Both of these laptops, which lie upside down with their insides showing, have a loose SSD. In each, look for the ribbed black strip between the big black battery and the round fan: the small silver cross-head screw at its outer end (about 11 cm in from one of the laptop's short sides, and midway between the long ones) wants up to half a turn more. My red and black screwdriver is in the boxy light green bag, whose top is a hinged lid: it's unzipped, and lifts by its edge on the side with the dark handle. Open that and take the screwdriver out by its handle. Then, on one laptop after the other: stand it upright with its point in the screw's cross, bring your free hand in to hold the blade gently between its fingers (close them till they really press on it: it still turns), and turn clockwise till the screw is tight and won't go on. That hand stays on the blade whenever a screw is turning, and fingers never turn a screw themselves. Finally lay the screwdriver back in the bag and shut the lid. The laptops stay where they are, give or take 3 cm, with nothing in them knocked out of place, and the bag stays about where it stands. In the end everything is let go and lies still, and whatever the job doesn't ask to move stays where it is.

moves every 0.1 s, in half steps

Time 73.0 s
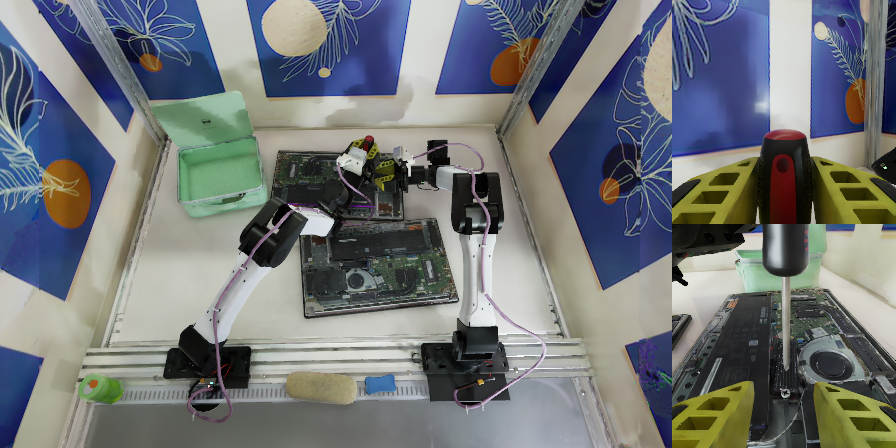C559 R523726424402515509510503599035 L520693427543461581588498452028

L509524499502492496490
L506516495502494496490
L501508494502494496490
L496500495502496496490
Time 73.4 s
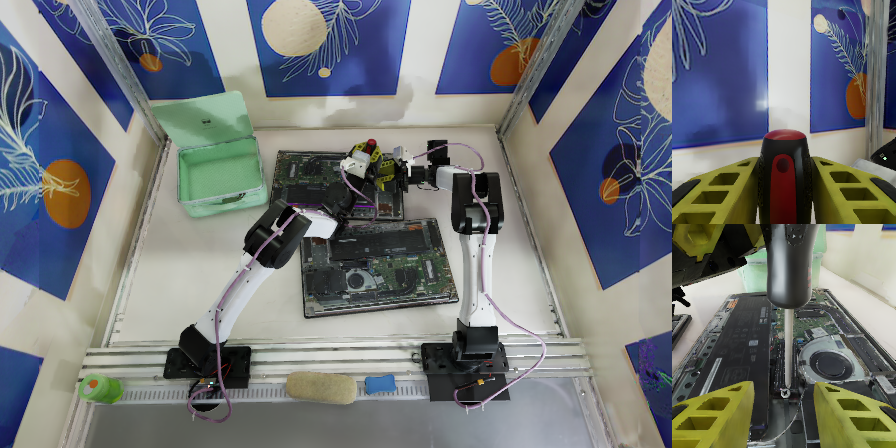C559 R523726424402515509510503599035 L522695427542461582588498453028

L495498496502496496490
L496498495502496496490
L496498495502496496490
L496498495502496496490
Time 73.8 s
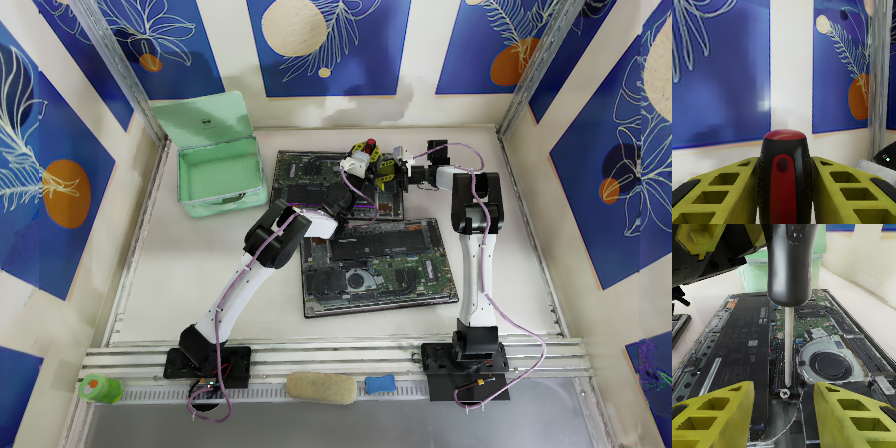C559 R523726425402515509510503600035 L521695427541461582589497454028

L499500496
hold
hold
hold
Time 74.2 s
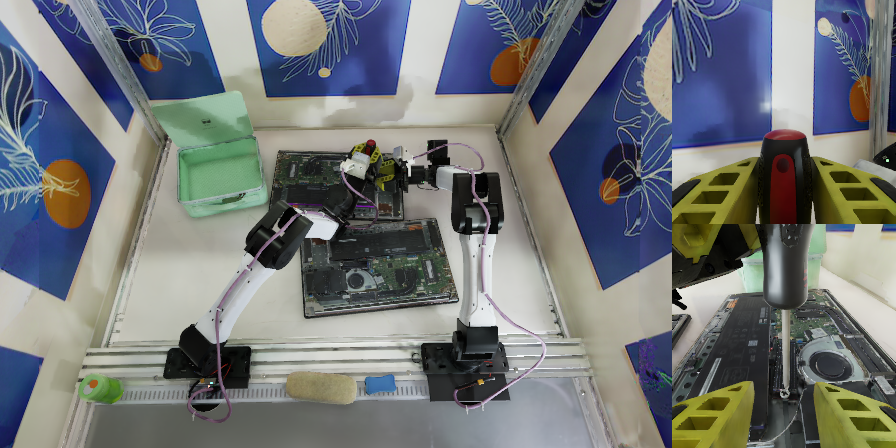C559 R523726425402515509510503600035 L521695427540460582589497455028

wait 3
L500502500499502498490
L502504499
L502506499
L502506499
L503504500
hold
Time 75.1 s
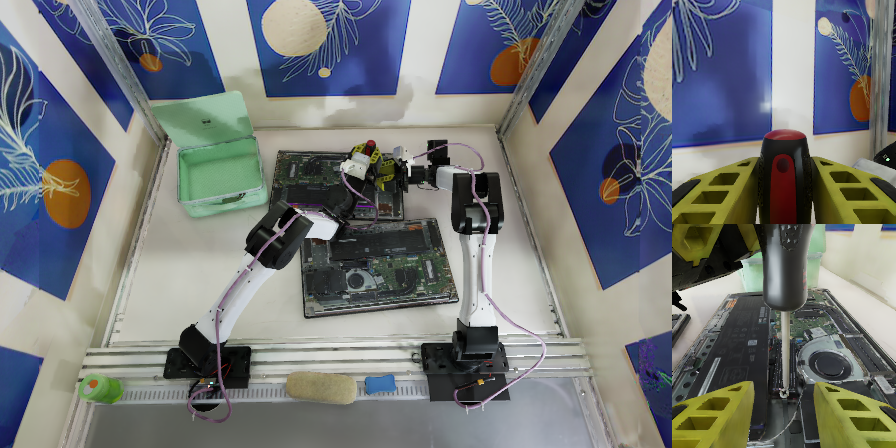C559 R523726425402515509510502599035 L521696427540459582589497455028

hold
hold
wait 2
L502506499497502500490
L500508500
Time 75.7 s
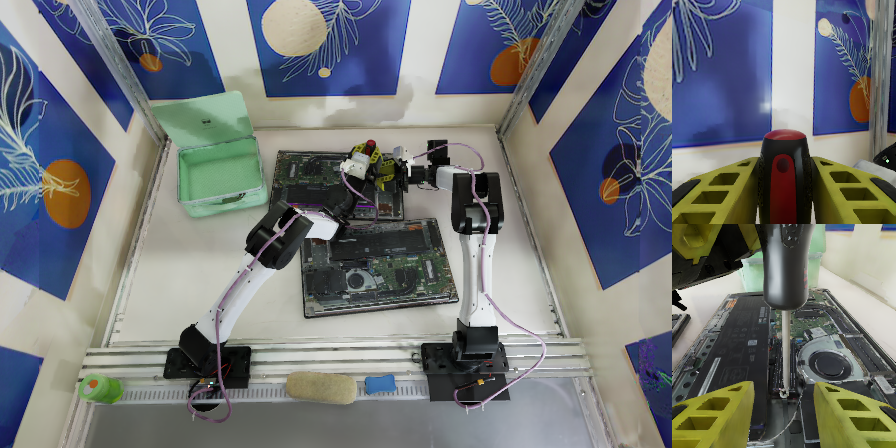C559 R523726425402515509510502599035 L521696427540459582589496455028

L500510500
L499512498497500502490
L499512498
L499510498
L499512498
L499510498
L499510498
L499510498
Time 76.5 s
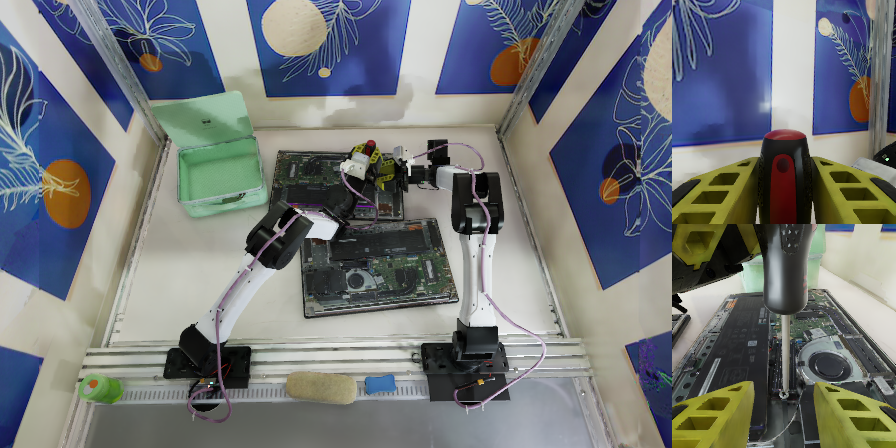C559 R523726425402515509510502599035 L521696427540460582589496455028

L499510498
L500508500
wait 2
L500504500
L500504500
L500504500
L500504500
L500504500
L500504500
hold
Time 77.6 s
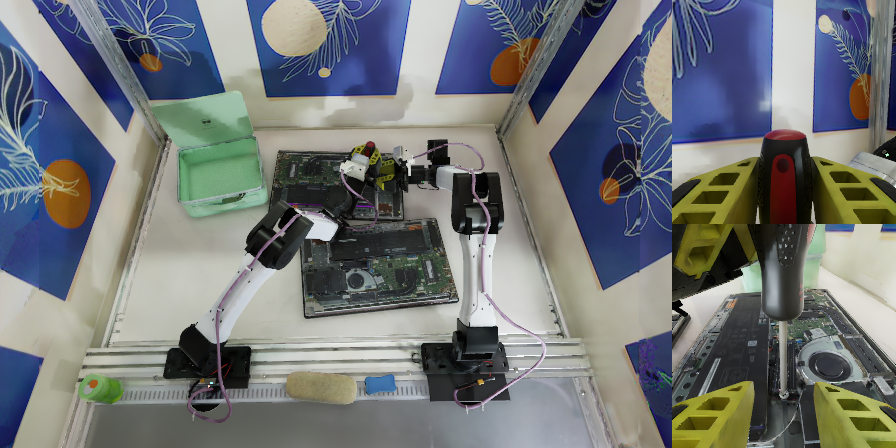C559 R523726425402515509510502599035 L521697427540460583589496455028

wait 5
L501504504498496501490
L502506506498494501490
L502506506500494503490
L502504506
L504504505
L504504505
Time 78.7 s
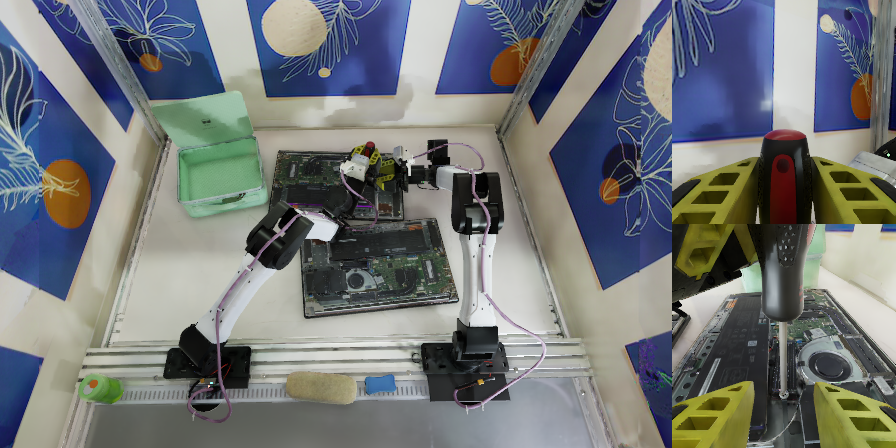C559 R523726425402515509510502599035 L521697427539460583590496456028

L504504505
L504504505
L504504505
L501502504
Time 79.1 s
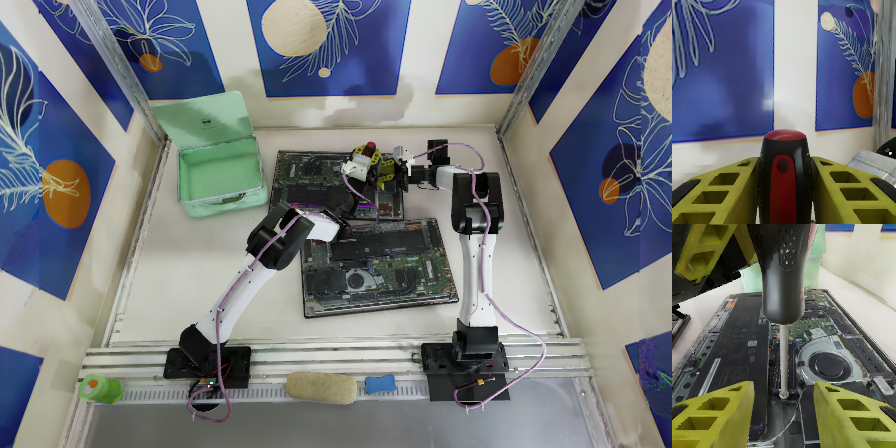C559 R523726425402515509510502599035 L522697427538461584590497457028

L501502504
L500502503
L498502504
hold
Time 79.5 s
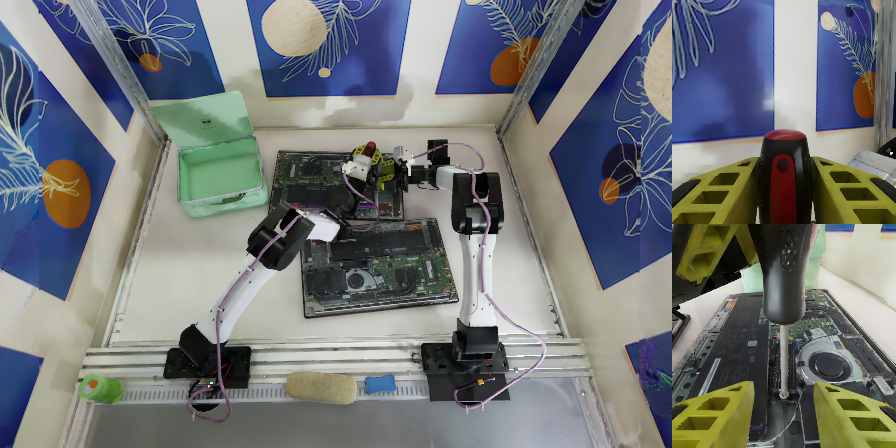C559 R523726425402515509510502599035 L522697427538461584591497458028

hold
hold
hold
L497502500
L497502500498500501490
L496504498500498503490
L496502498
L498502497
L498502497
L498502497
L497502500
L497504500
L499504498
L499502498
L499502498
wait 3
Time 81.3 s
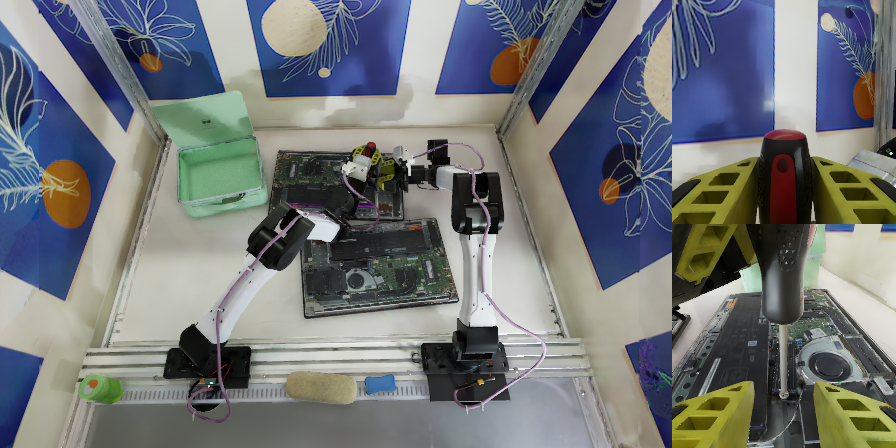C559 R523726425402515509510502599035 L522697427538460584591497458028

L500504500
L501506502
L501504502
L501504502
L502504503
L504506505
L504506505
L504504505
L504504505
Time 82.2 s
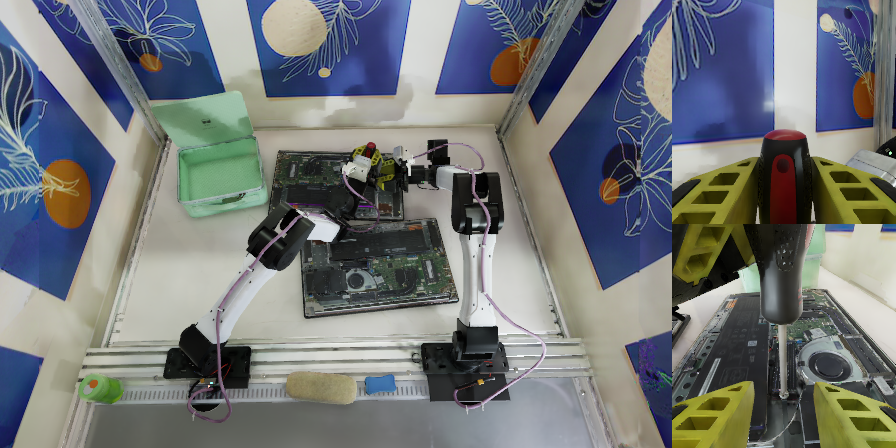C559 R523726425402515509510502599035 L522697426538460583591498458028

L504504505
L502504503
L504502502
L504502502
L502502503
L502502503
L502502503
L502502503
hold
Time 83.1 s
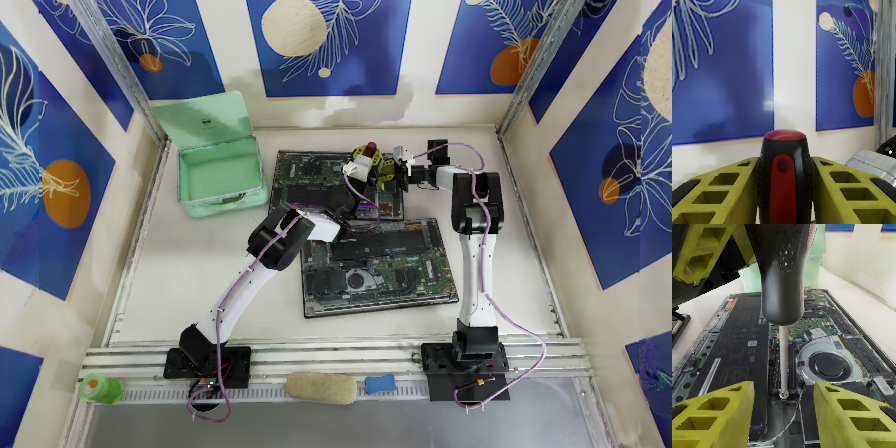C559 R523726425402515509510502599035 L522697427538460583591499458028

hold
hold
R488502501500496500485
R481502501498494501485
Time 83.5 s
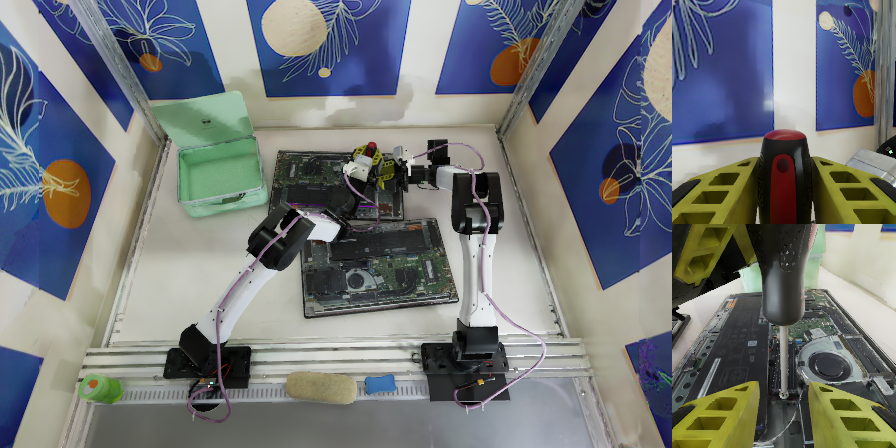C559 R523725425402515509510502599024 L522697427538461584591499458028

R477502502498494501492
R474506502498494501500
R472514498496492501500
R473516500496492501500
